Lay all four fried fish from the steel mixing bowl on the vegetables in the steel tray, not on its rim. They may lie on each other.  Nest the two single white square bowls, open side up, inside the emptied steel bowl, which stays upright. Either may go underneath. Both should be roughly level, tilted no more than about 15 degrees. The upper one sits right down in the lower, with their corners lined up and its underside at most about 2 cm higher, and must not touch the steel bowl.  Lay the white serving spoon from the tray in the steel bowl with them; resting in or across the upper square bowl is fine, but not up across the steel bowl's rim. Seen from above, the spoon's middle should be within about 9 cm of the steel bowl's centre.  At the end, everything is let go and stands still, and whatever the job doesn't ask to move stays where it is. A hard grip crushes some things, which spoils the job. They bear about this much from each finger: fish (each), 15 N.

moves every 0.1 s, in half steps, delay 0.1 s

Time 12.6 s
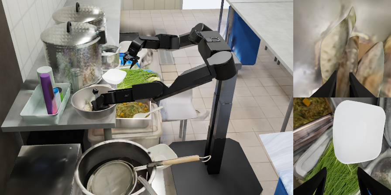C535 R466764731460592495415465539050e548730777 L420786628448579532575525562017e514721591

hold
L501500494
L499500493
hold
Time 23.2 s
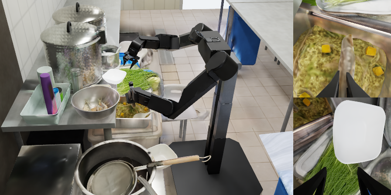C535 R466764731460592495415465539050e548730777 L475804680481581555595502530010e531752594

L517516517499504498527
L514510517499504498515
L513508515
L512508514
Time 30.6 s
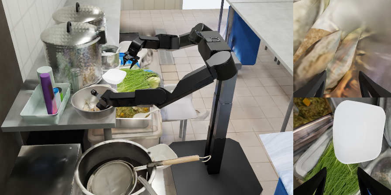C535 R466764731460592495415465539050e548730777 L435782635476581553556467576051e518727584

L507516502
L506516501502500499495
L504514499502500499495
L504514499500500497494
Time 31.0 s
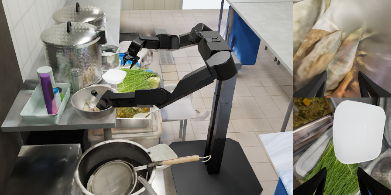C535 R466764731460592495415465539050e548730777 L435783635475581553556467576048e518727584

L504514499499502498494
L502512499499502498494
L502510499499500498494
L502510499
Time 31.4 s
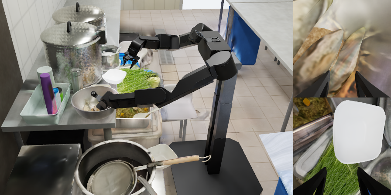C535 R466764731460592495415465539050e548730777 L434785634475581554556467576039e517726585

L502510499
L503510500
L504508499
L506506501
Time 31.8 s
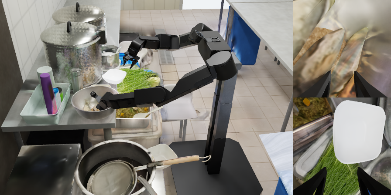C535 R466764731460592495415465539050e548730777 L434785634475581554556467576036e517726586

L506506501
L506506501
L506506501
L506506501
L504508499
L503508497
L503506497
L502506499
L503504500
L502504499
L503504500
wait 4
L502502499500500500495
L500502500500500500495
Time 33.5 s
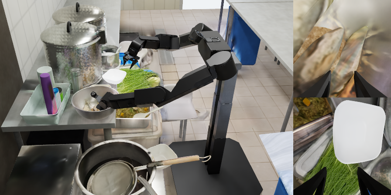C535 R466764731460592495415465539050e548730777 L434786634476581553556467576035e517726586

hold
hold
hold
hold
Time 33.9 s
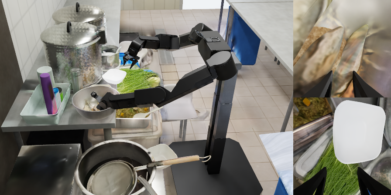C535 R466764731460592495415465539050e548730777 L434786634476581554556467576031e517726586

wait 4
L497496500
L498496501
L499496498
L498496501
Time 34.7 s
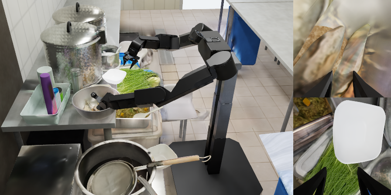C535 R466764731460592495415465539050e548730777 L434787634476581553556467576031e517726586

L498496501
L498496501
hold
L498496501
L498496501
L500496500
L498496501
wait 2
L499498498500500500495
L499498498500500500495
hold
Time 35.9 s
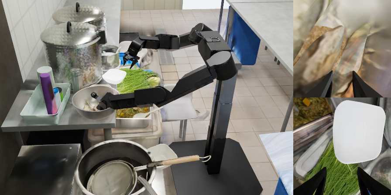C535 R466764731460592495415465539050e548730777 L435786634476581553556467576029e517726586

hold
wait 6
L500500500500500500504
hold
hold
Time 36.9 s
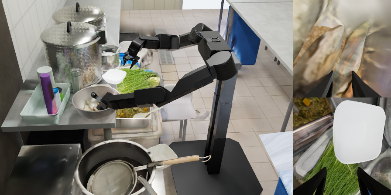C535 R466764731460592495415465539050e548730777 L435786634476581553556467576029e517726586

hold
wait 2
L501498502500500500493
L500500500500500500493
L500498503501502502495
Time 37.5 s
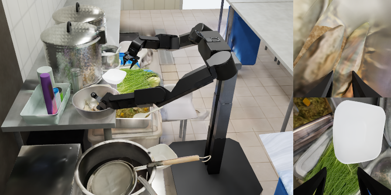C535 R466764731460592495415465539050e548730777 L434786634476581553556467576027e517726586

hold
hold
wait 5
L500500500500500500504
hold
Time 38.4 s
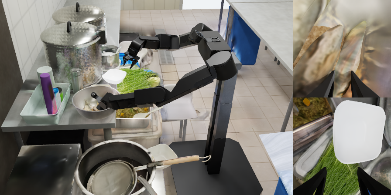C535 R466764731460592495415465539050e548730777 L435786634476581553556467576025e517726586

hold
hold
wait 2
L500500500500500500493
L500500500500500500493
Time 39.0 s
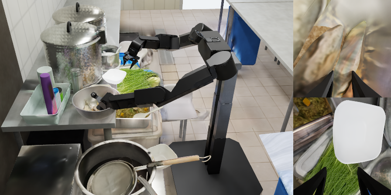C535 R466764731460592495415465539050e548730777 L435786634476581553556467576027e517726586

L500498500500500500495
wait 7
L497490503
L496482501
L494474502
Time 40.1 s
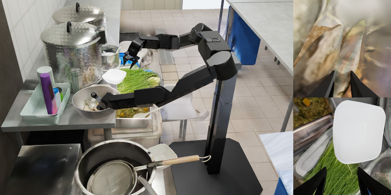C535 R466764731460592495415465539050e548730777 L435786634477582553556467576024e517726586

L494468505
L488452507
L483434504
L482412497
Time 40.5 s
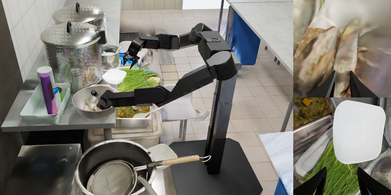C535 R466764731460592495415465539050e548730777 L435783636479582552556466576022e517725586

L485398497504498505500
L490408498502500506500
L493422501502502506500
L500500500500500500500
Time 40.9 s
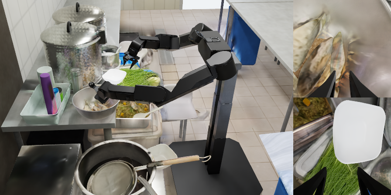C535 R466764731460592495415465539050e548730777 L434768635478582552556466576021e517723582

L500500500500500500500
L503502495
L500494500
L500496503
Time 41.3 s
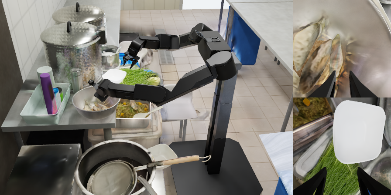C535 R466764731460592495415465539050e548730777 L433766635478582552556467576021e517722581

hold
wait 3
L500524500497504503523
L502550499492510506523
L504568492488508502513
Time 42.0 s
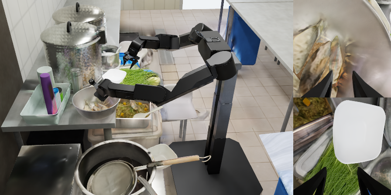C535 R466764731460592495415465539050e548730777 L433767635477582553559469574036e516722582

L506566498490506501500
L504540505494504499500
L505520503
L503510500
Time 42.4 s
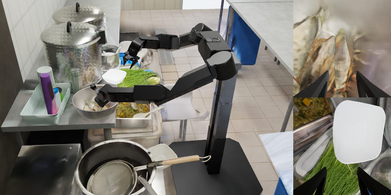C535 R466764731460592495415465539050e548730777 L433775635477584549563474573043e516722584

L501506502
L501506502
L501506502
L501504502
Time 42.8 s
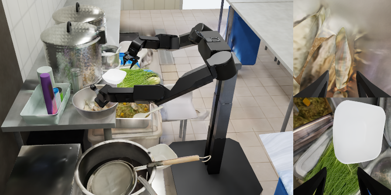C535 R466764731460592495415465539050e548730777 L433776634478584549563474573043e516722584

L503502503
hold
hold
L502504499
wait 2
L505522506
L510542512
L513548513
L511540507
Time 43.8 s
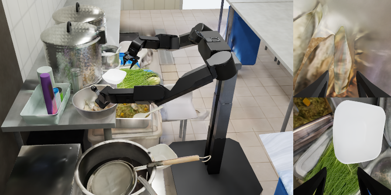C535 R466764731460592495415465539050e548730777 L434780636477584549563474573043e516723586

L503524497
L500520497
L502516499500498500495
L502510499500498497495
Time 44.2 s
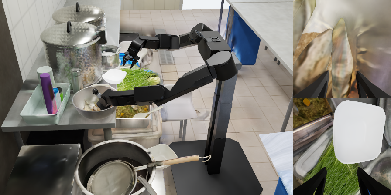C535 R466764731460592495415465539050e548730777 L435785637477584549563474573042e516724588

L502504499500500500495
L499502498
hold
hold
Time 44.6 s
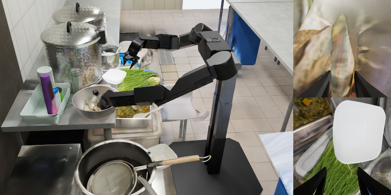C535 R466764731460592495415465539050e548730777 L436787637478584549563474573037e516725588

hold
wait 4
L499502498505500496495
L500504500508500494495
L495504494504496492500
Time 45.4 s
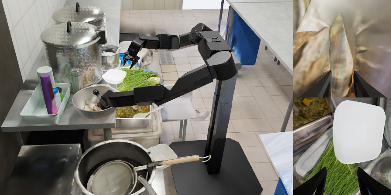C535 R466764731460592495415465539050e548730777 L436787638479583551564473572033e516724589

L496502495502496496500
L499502496e500502500
hold
L503498503
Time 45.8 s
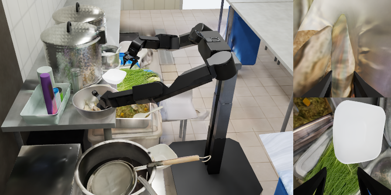C535 R466764731460592495415465539050e548730777 L435787638480583552562470572032e514722592

hold
hold
hold
hold
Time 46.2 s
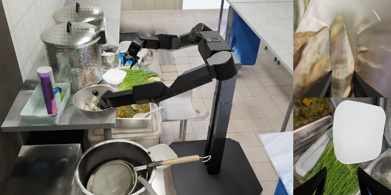C535 R466764731460592495415465539050e548730777 L436787638480583552563470572032e514722592

L499500496
hold
hold
hold
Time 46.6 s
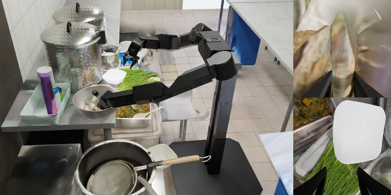C535 R466764731460592495415465539050e548730777 L436787638480583552563470572032e514722592

hold
hold
L499500498500500500495
L500500500500500500495
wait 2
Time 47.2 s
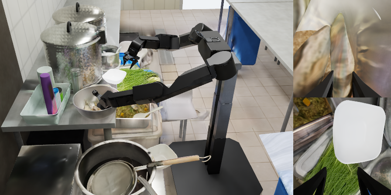C535 R466764731460592495415465539050e548730777 L436787638480583552563470572027e514722592

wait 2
L500500500500500500504
hold
L500500500500500500494
L500500500500500500493
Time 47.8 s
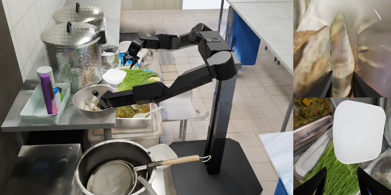C535 R466764731460592495415465539050e548730777 L436787638480583552563470572029e514722592

L500500500500500500495
hold
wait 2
L500500500500500500504
L500500500
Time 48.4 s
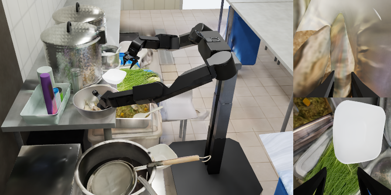C535 R466764731460592495415465539050e548730777 L436787638480583552563470572025e514722592

L499500498500500500495
L500500500500500500493
L498498501500500500495
hold
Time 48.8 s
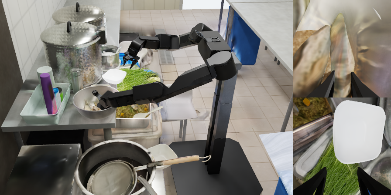C535 R466764731460592495415465539050e548730777 L436787638480583552563470572024e514722592

hold
hold
L497502497500494500514
L495502494501490502514
L500500500504498502509
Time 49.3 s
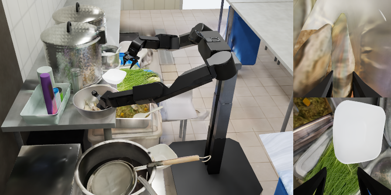C535 R466764731460592495415465539050e548730777 L435787637478584551560471574032e514722591

L504504502
hold
hold
hold
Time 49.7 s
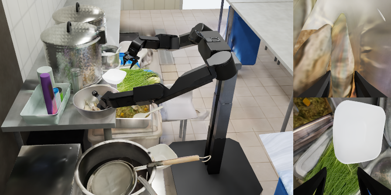C535 R466764731460592495415465539050e548730777 L435787637478583552561470574037e515723590

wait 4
L499502498500498500495
L497502497500498500495
hold
hold
hold
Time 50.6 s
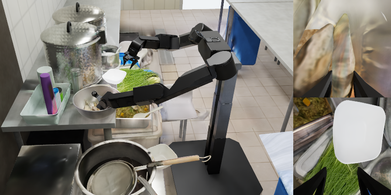C535 R466764731460592495415465539050e548730777 L435788637477582552560470574032e515723590

hold
L499500498499500498495
L500500497499500498495
hold
L501498504
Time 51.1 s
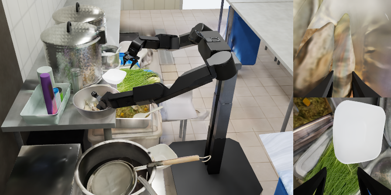C535 R466764731460592495415465539050e548730777 L434788636478583551559470575027e515723591

L501500507
hold
hold
hold
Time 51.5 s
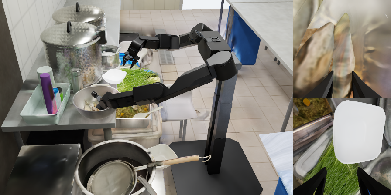C535 R466764731460592495415465539050e548730777 L435788636478583552559469574027e515723591

hold
hold
hold
hold
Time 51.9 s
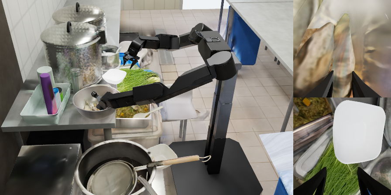C535 R466764731460592495415465539050e548730777 L434788636478583552559469574027e515722591

L500498503501500502505
L500496503501500502505
L501498502500502500495
L504500502500502500492
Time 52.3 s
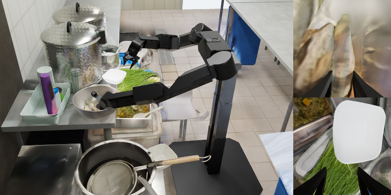C535 R466764731460592495415465539050e548730777 L434788636478583552559469575030e515722591

L500500497500500500495
hold
hold
hold
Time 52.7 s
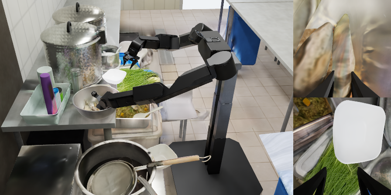C535 R466764731460592495415465539050e548730777 L435788636478583552559469574025e515722591

L499500498500500500504
hold
L499500496500498500495e502504493
L499500498500500500494e502504493
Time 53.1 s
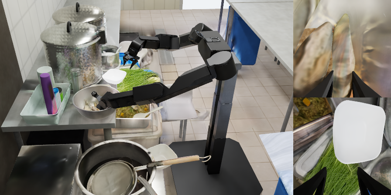C535 R466764731460592495415465539050e548730777 L435788636478583552559469574027e515723591

hold
L501496507504496499500
L501498504
L502498509e499496498
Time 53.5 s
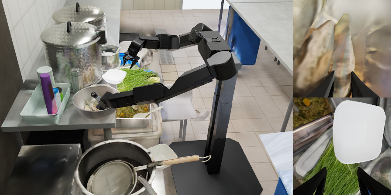C535 R466764731460592495415465539050e548730777 L435788636478583551559469575025e515723591

L499502496e496490501
L501506486494500499500
L502504493
L499500496
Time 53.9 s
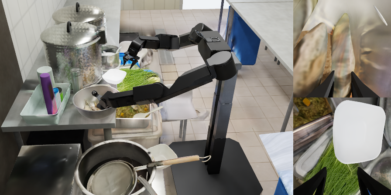C535 R466764731460592495415465539050e548730777 L435787638478583552560470574025e515723591

L499500496
L499500496
hold
hold
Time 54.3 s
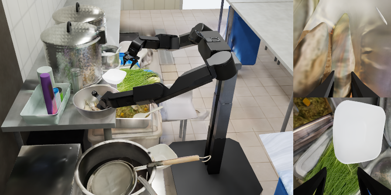C535 R466764731460592495415465539050e548730777 L435787637478583552560469574025e515723591

hold
hold
L497494500
L497488500
L496484501
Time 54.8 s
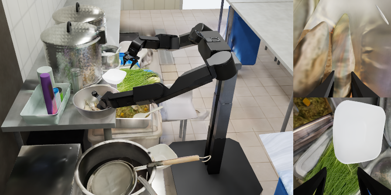C535 R466764731460592495415465539050e548730777 L435788637478583552560469574025e515723591

L495482504
L495484507
L496486511
L498490510
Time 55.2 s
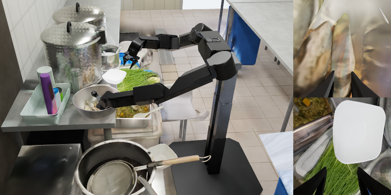C535 R466764731460592495415465539050e548730777 L435787636478583551559470575025e515723590

L498492510
L498490510
L498494507
L499496508
L499498506
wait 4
L496478501
L491458502
L488438505
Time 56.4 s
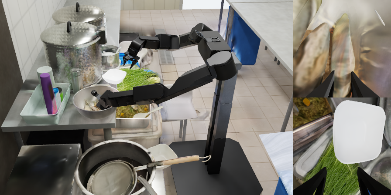C535 R466764731460592495415465539050e548730777 L435785637480583552559468574025e515723589

L486428496
L485404492
L490388498499504506500
L498370510499514511500
